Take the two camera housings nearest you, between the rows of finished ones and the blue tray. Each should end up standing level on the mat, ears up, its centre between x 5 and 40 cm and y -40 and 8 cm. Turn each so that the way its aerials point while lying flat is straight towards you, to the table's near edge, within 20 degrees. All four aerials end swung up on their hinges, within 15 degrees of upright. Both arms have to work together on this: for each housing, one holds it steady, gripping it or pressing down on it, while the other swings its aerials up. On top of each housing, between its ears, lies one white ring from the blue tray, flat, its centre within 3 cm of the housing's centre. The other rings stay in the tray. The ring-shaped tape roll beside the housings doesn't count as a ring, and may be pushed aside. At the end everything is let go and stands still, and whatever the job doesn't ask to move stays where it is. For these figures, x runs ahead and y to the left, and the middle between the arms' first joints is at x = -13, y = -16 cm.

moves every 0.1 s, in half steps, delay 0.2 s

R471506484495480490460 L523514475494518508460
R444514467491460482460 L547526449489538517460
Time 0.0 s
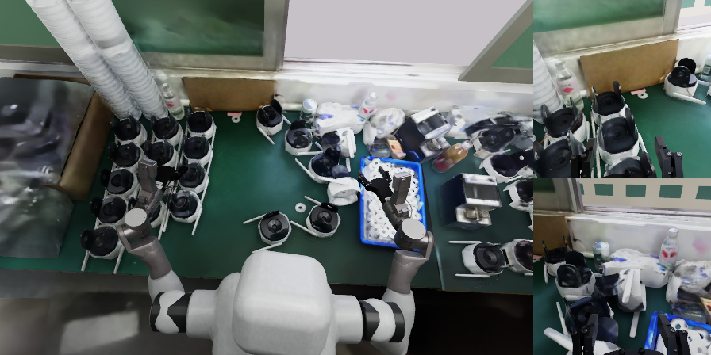C567 R595731358476529593597502524070e601745224 L426727364526526593596503472071e433754239

R438518459489452477470 L551534437487544521470
R438522459489452477490 L549536437487544521489
R438520459489450477500 L551538437485544523500
R436522459489450477500 L549538437485542523500
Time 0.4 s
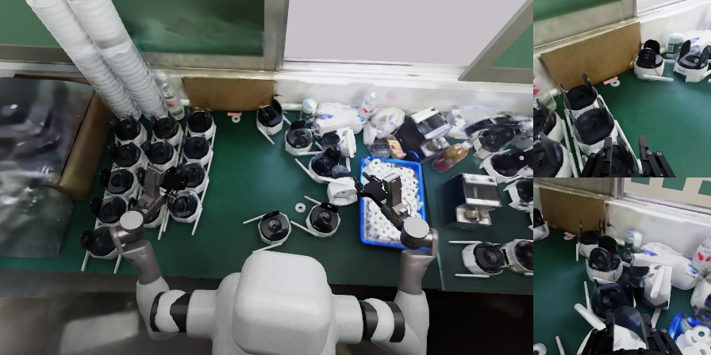C567 R584733351456537582587493549031e610738223 L436731355546535582585509449031e423750233

R438520461491452476500 L553536437487544521500e412438473
R436518461491452478500 L555536437487546521500e409428481
R438518461489452477500 L549544435483544523500
R436518459489450477500 L553542435485544521500
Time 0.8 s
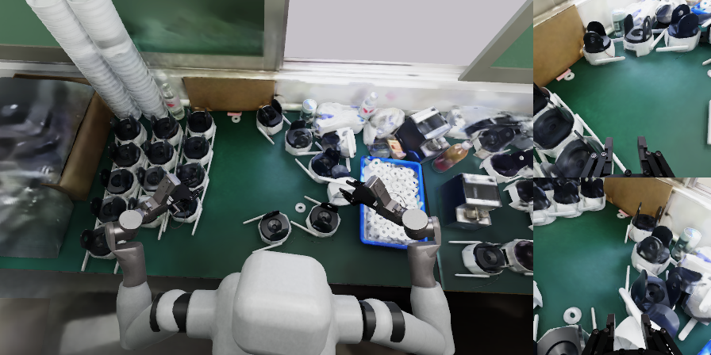C567 R571737343438551560562486577030e623727227 L447737342562549561563515424030e408741228

R436514461491450476500 L555538437487546521500e429426520
R438514463491450476500 L553536437485546521500e423414530
R440510463493450478500 L549540435485546523500
R440508467495452478500e495484592 L553538435485546523500
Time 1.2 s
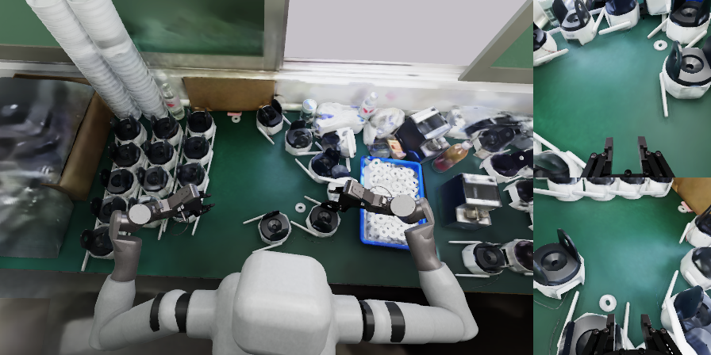C567 R557741334431565531529486595030e631715240 L458745329570563535534514407030e394728230

R434506467493452478500e481496599 L553534437487546521500e448408571
R434506465493450478500 L553532437487546521500e456404580
R430504468493450480500 L541544446489538521500
R436508467495450478500 L540548456493532514500
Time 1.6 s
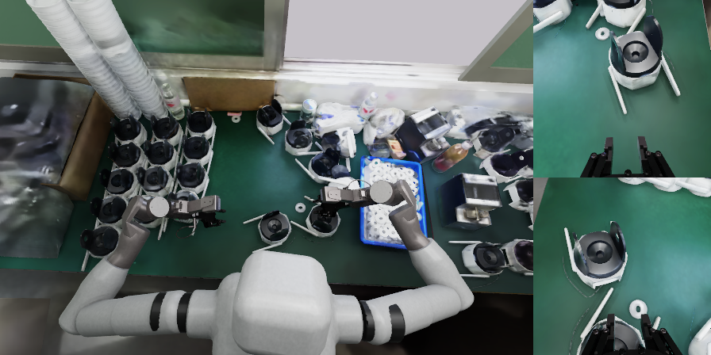C567 R545745325436577502493492599030e630711257 L469752316566575505501506400030e384714241

R448512467497462482500 L539558472494522506500e512520541
R456514466497472486500 L533566482496512502500e510516530
R462522460498484492500e488478531 L522576491498506504500
R468526458500494496500 L522580491
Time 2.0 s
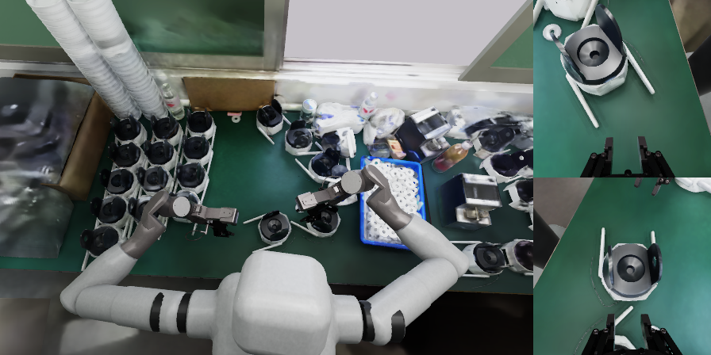C567 R533748318448583481464499593030e626702275 L476763309559580490482501402030e384712252

R485516473 L516548495
R495506488 L506518494e498498502
Le496490502
hold
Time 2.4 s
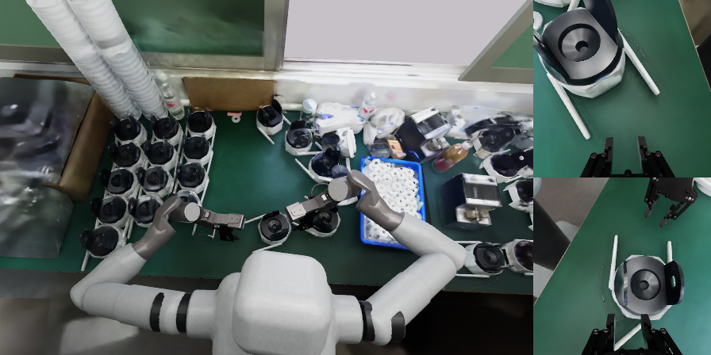C567 R527751312451585478459500591030e625700278 L479774307558581488480500402030e386716254

hold
hold
R487524489
R473548477500498500500
R468554472
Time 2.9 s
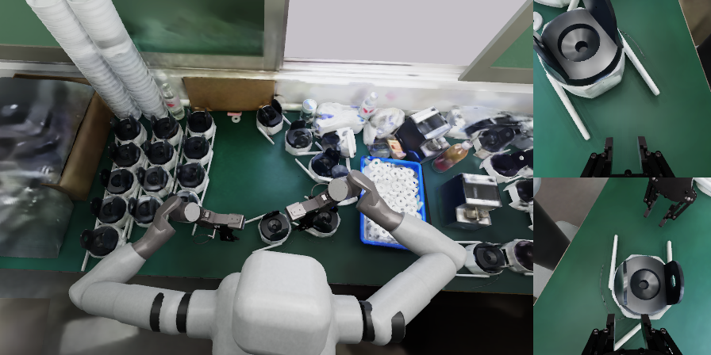C567 R527752312451585479460500592030e624701278 L479775307558581488480500402030e386715254

R471548478e489504513
R479534485e493494512
R487524491
R492510496
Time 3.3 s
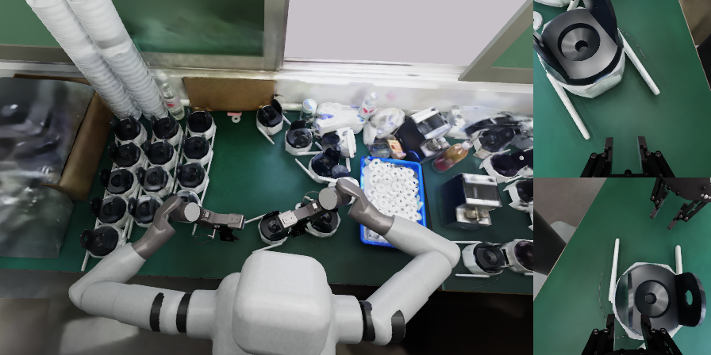C567 R522761308451585478459500591030e623703280 L479775307558581488480500402030e386715254

R496504498
R500500500500500500470
R500500500500500500470
R500500500500500500482
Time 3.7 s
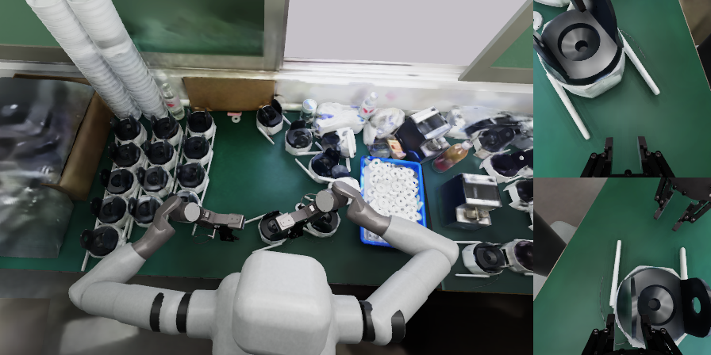C567 R520763307452585478459500591024e622703281 L479775307558581488480500402030e386715254

R500500500500500500488
R500500500500500500488
R500500500500500500488
R498490500500504500490
R498480500500506500490
R494482496500518502490
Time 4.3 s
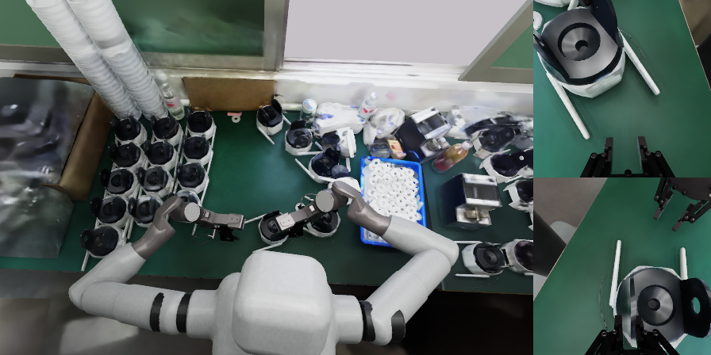C567 R520763307452585478459500591013e622703280 L479775307558581488480500402030e386715254

R490490497500530502490e515492481
R489498489500532500490e515500479
R489498489500532500490
R485496487500534502490
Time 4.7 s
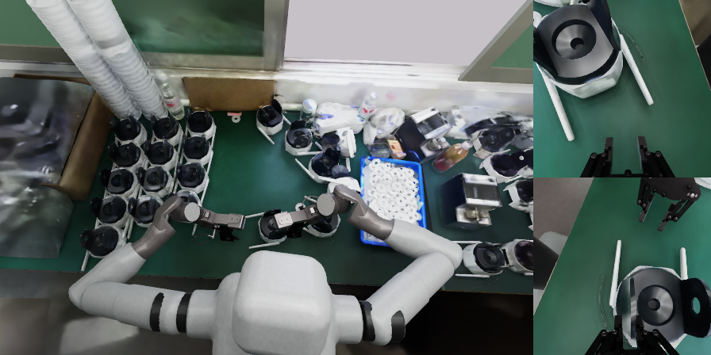C567 R519761307449585486474500597013e624703278 L479775307558581488480500402030e386715254

R487498487500534502490
R487500485498530502490
R489500485498528500490
R491508488500518500490
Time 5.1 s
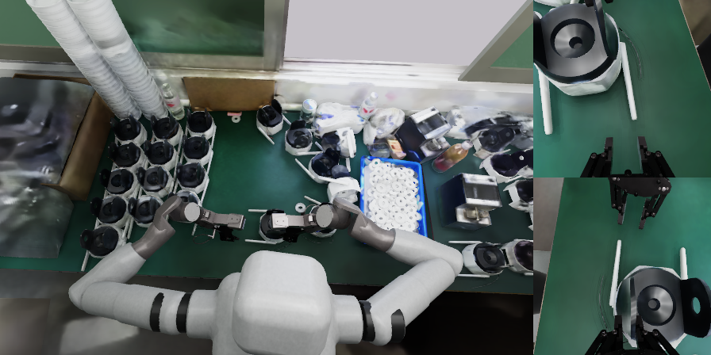C567 R517761306447585500499500600013e625706274 L479775307558581488480500402030e386715254

R491516490
R496514496
R498504500e502492502
Re502492504
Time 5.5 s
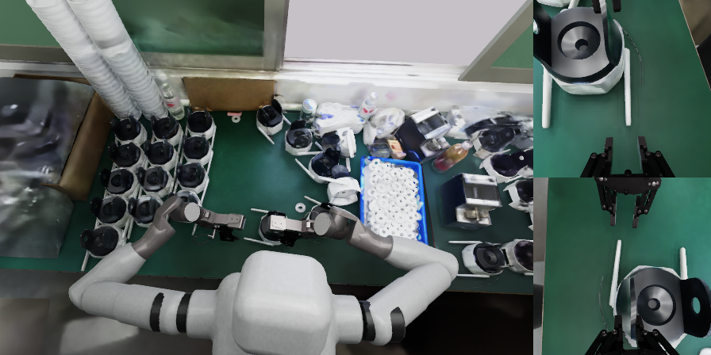C567 R516763304447585505510500600013e625711272 L479775307558581488480500402030e386715254

hold
hold
hold
L517516487500496498500
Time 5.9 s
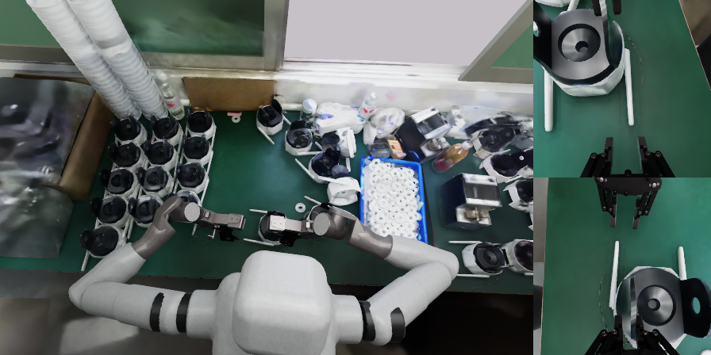C567 R515763304447584505509500600013e625710272 L479775307558581488480500402030e386715254

L533532474500494498500
L538542468
L535540478
L526528491
Re504484506 L518520493e504506508
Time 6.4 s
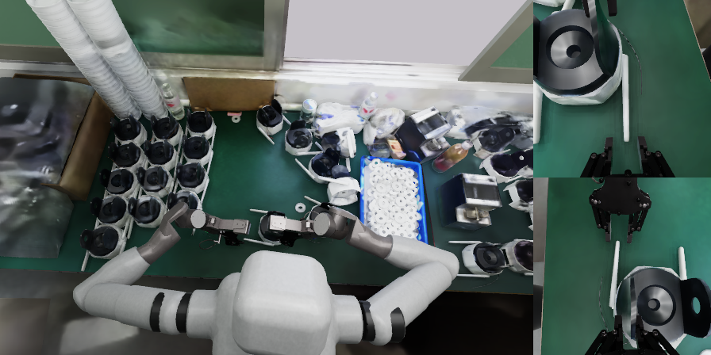C567 R515763304447584505510500600013e625710272 L484781304558581490482501402030e387718253

Re504484506 L508510498e500498506
L500504498
L498502500500498500470
L500502500500498500470
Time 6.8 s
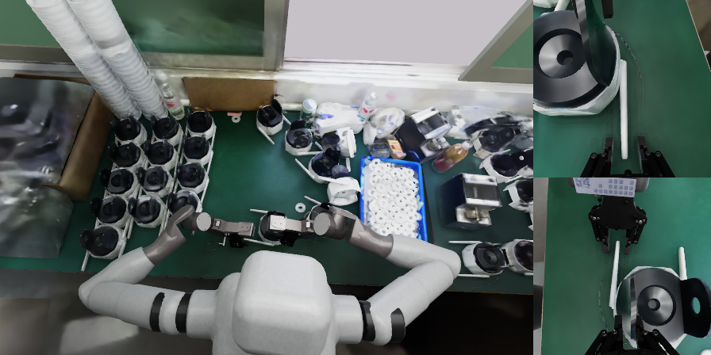C567 R515763304447584505509500600013e625708273 L487784303559580489482500402030e388720254

L500500498500500500482
hold
hold
hold
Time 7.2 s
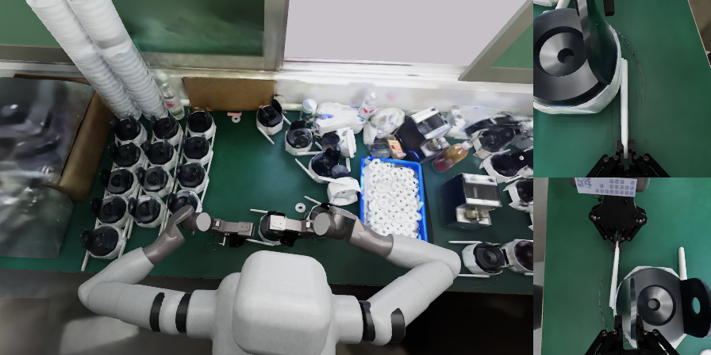C567 R515763304447585505509500600013e625708273 L487784303559580490483500402004e388720254

L502480500498500492496
L506460498497500486496
L512444501497500478496
L518436499497500476496
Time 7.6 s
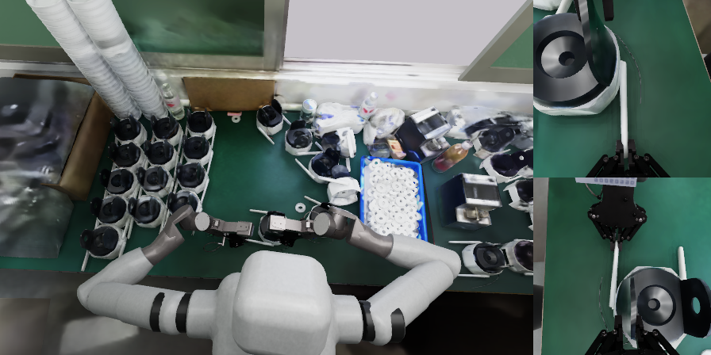C567 R515763304447585505509500600013e625708273 L487782303561578489483499402004e388719254

L530432498497500472496
Re504484506 L538430498498500470496
Re504480506 L552436495497500472496
L560440493497500472496
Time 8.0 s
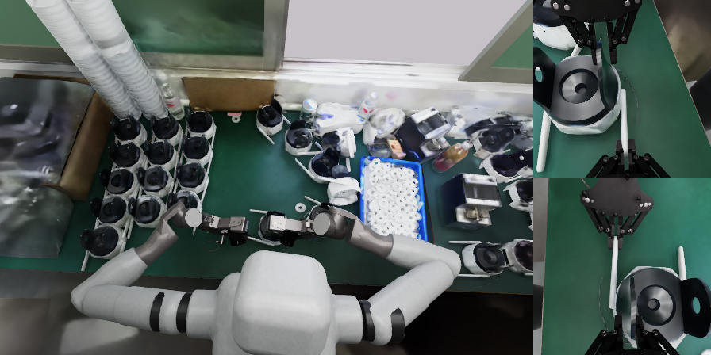C567 R515763304447584505510500600013e625708273 L492769302574566486482499402004e386717252

L566450493499500474496
L564460491499500478496
L558470491499500482496
L552476491499500484496
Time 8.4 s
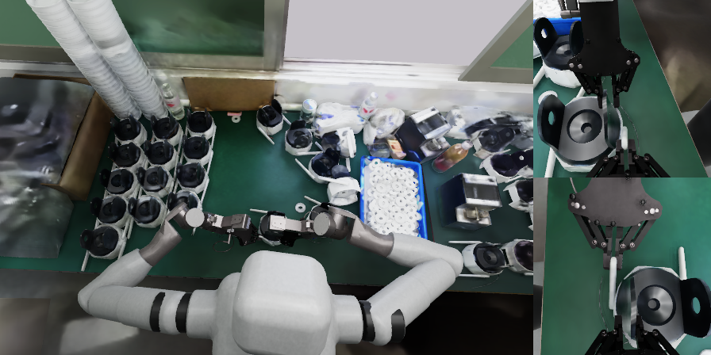C567 R515763304447585505510500600013e626706274 L503760301584552485483500402004e389722252

Re502486504 L532482494499500490496
Re502486504 L516488497
L506486500502502496514
L506482498502502496507
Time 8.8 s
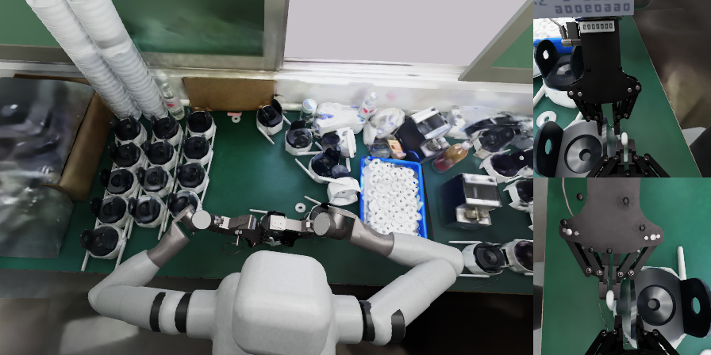C567 R515763304447584505510500600013e626705274 L510758299587547485483499401004e392726252

L496466502502500500505
L484460507
L453478525505500516500
L426502540508500530500
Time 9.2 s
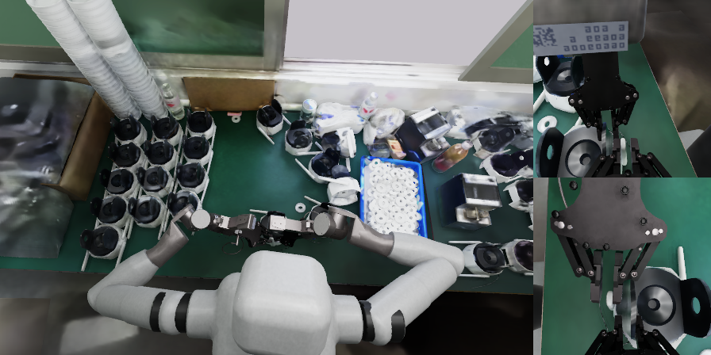C567 R515763304447585505509500600013e626704275 L509753299588546484483499402012e391725253

Re502482506 L425522560508498534517
Re502480506 L436534570508498532517
L456550576506498530512
L472558582505500528500e521502565
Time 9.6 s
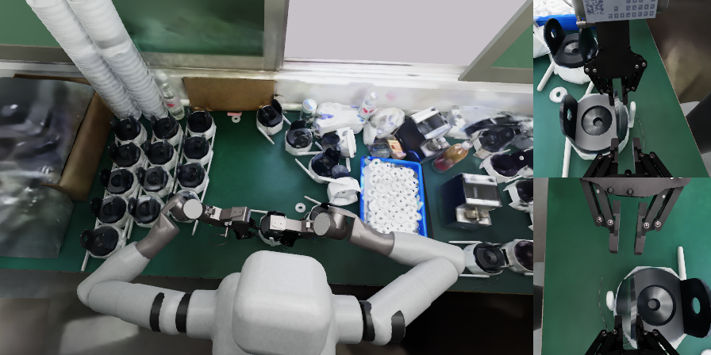C567 R515763304447584505510500600013e626703275 L497755306577562486482500402021e388719257

L484562583505500524500e526502571
L483566587505500526500
L482568585505500526500
L484566585505500526500
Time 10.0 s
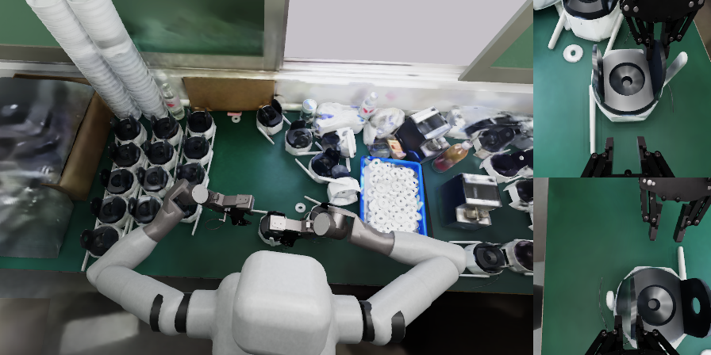C567 R515763304447585505509500600013e626702275 L490767322563577489482500402028e392719269

Re502486504 L493538550503500514500e520488545
Re502486504 L501510518e501484520
L496500504
L498500504
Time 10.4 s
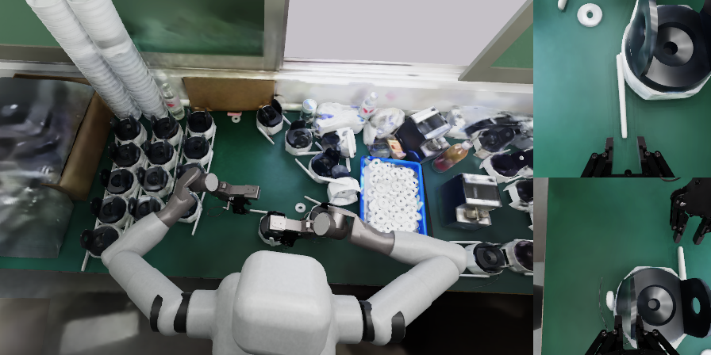C567 R515763304447585505510500600013e626701276 L488777334553584490482500402028e398720279

hold
hold
hold
hold
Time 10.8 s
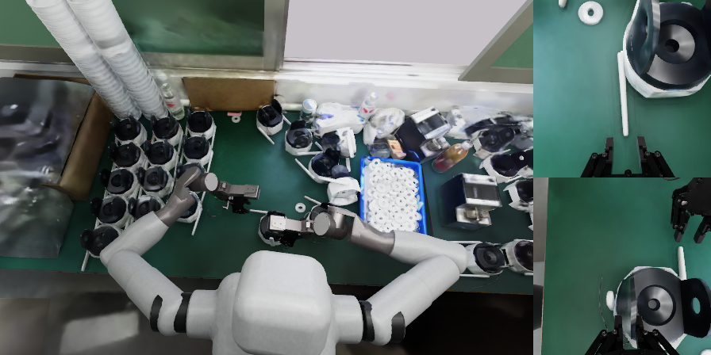C567 R515763304447585505509500600013e626701276 L487777335552585491482500402028e398720279

L516524495500498500500
L530548490500496500500
L527550485
L517536489
L508516498e500492508
L502508496e496488508
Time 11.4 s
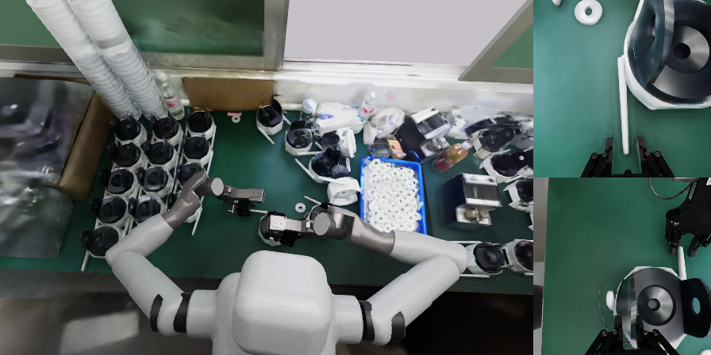C567 R515763304447585505509500600013e626701276 L492784334553585492484501401028e400722279

L496500502500500502472
L498500500500500500472
L498500500500500500483
hold
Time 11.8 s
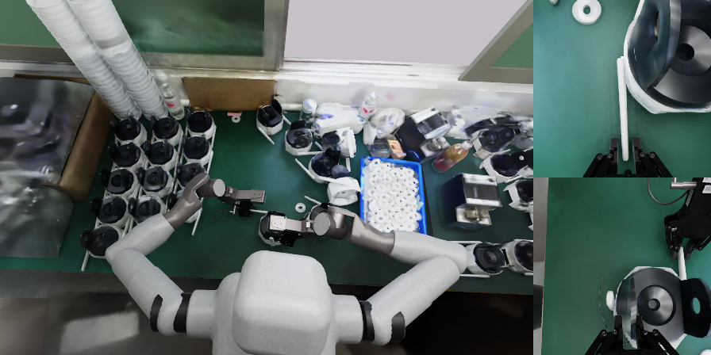C567 R515763304447585505509500600013e626701276 L493786333553585492484500401011e400722280

hold
hold
L500484498
L500466498498500496496
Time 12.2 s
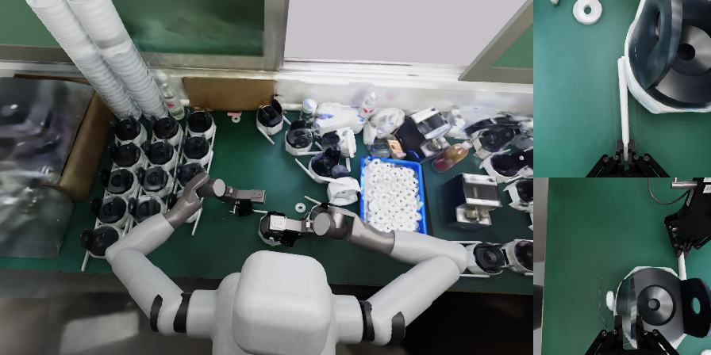C567 R515763304447585505509500600013e626700276 L493786333553585492484500401004e400721280

L508446500500500494496
Re502484504 L512438499500500492496
Re502482506 L524430499500500492496e491472515
L532428496499500490496e495470518
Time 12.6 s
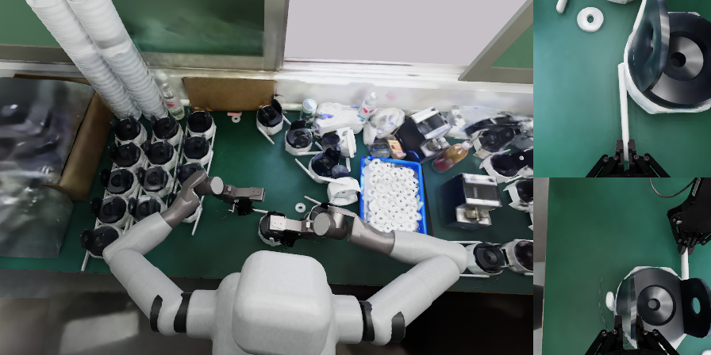C567 R515763304447584505509500600013e626700276 L493779333555583491485499401005e399720280

L544430496501502490496
L550436493501502490496
L562440493501502490496
L568446490501502490496
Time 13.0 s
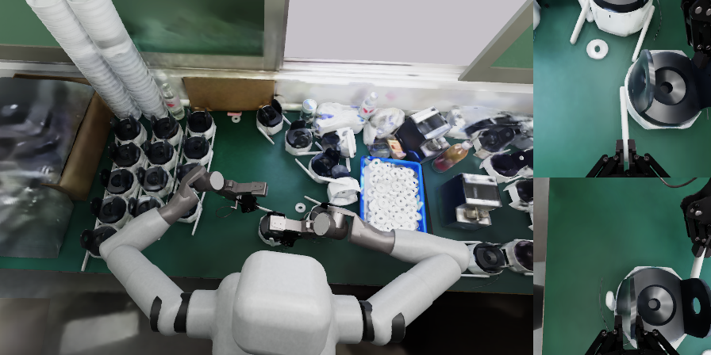C567 R515763304447585505509500600013e626698277 L499767332559580491486499401005e399716283

L568460490499502490496
L562468491499502490496e523498527
Re500486504 L554478491500502492496e519496523
Re500484504 L546484494502502494496
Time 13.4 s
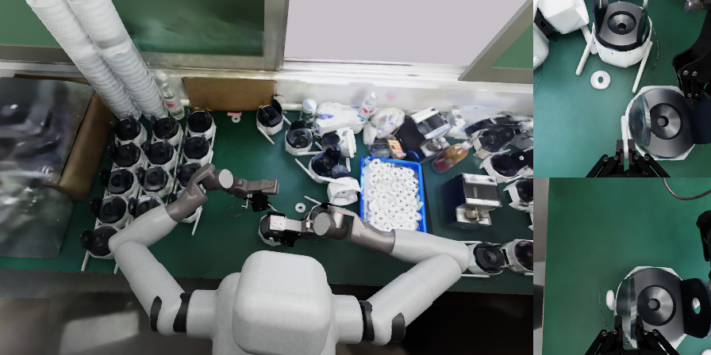C567 R515763304447585505509500600013e626698277 L510759331564576490485499401005e403717287

L530488496
L514492497
L508488500500500498514
L506486502500500498507
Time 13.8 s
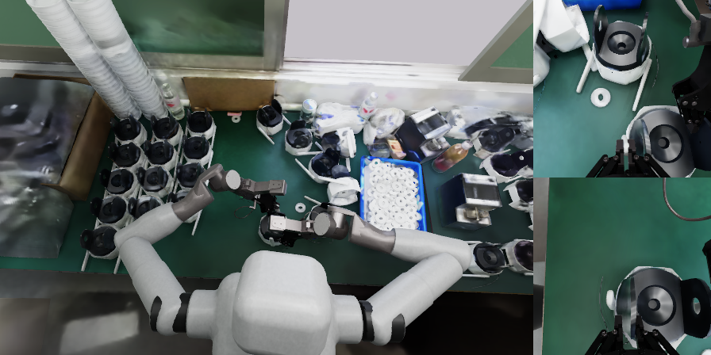C567 R515763304447585505509500600013e626697277 L516758330566575490485500401004e406717290

L494466504502502498523
L478452507502500500516
L439450519502498500512
L405460523
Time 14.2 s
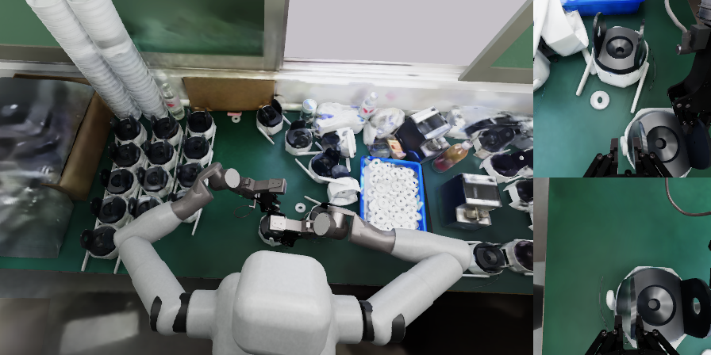C567 R515763304447585505509500600013e626697277 L516754329566574489484499401022e405716289

R498486496 L386476536e436446457
R498472492 L384486542502494502500e444446459
R497472488500484502490 L379500555502490504500
R498478492502470504490e502464508 L381506558500488502500
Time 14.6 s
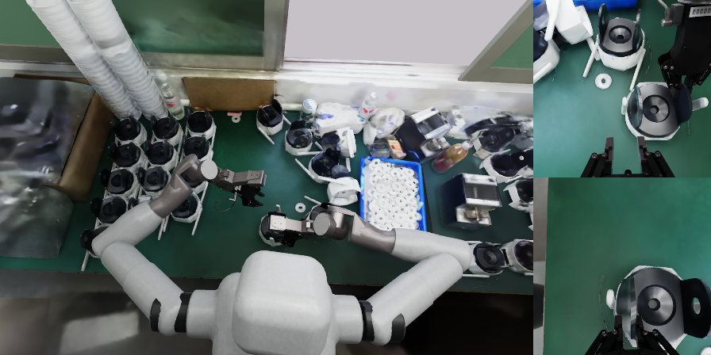C567 R516763303448585505510501599013e626696277 L498747333567573489484500401028e396708284

R506488498502464502490 L381510560500488500500
R508490502504458502490 L381512560500488500500
R508492502504450502490 L428508538500492500500
R508494500502446500490 L475502517e494480498
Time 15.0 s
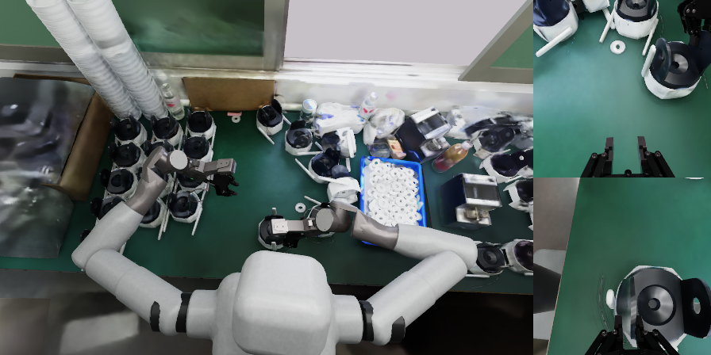C567 R517760301447585493489501599013e626691279 L475748344567574493490500401028e389702277

R506494502502446500490 Le496478502
R502494502502444502490 L496500504
R500494504502444502490e462496544
R500494504502444502490e456494546
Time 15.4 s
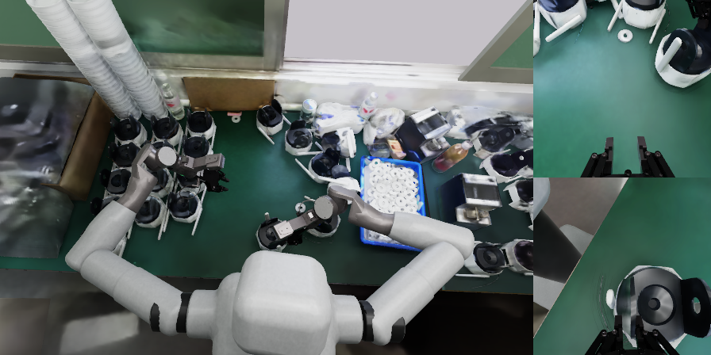C567 R519760299453584473452501588013e622687285 L469749347567574494492500400028e388700276

R494494504502444502490
R494496504502444500490 Le496480502
R490494505502444502490 Le496476502
R490494505502444502490e429470550 L496500502
